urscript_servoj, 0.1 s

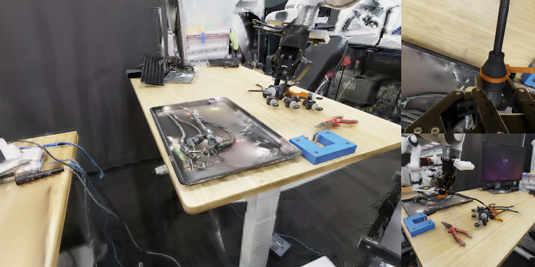R joints -84 42 74 -122 -33 126 -84, 542 -87 133, 1 24 -97, -100 0 -1, 29. Camera 206 534 346, 66 -58 -48, -67 -74 -3
servoj([-1.4621, 0.7261, 1.2982, -2.1230, -0.5762, 2.1967, -1.4581])
rq_move(172)

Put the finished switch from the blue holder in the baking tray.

servoj([-1.4064, 0.6812, 1.2407, -2.0916, -0.5407, 2.2484, -1.2457])
rq_move(255)
